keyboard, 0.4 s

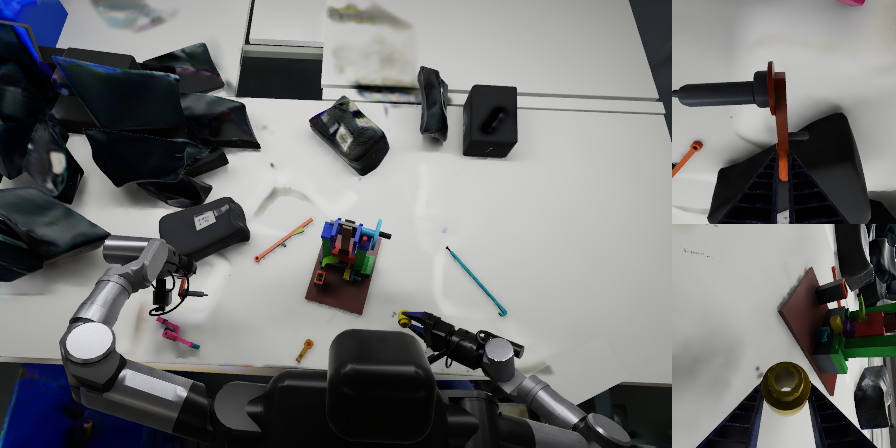R 224 1231 201, -76 51 41, -24 -80 55, 40. L -414 1175 328, 4 100 7, -99 3 11, 10. Camera 1298, 2 93 38, 100 -2 0

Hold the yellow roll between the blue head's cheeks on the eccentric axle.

R> a22 r11 w30 i21 q8 l12 x40 L> d55 r7 w37 i7 e8 l3 x10
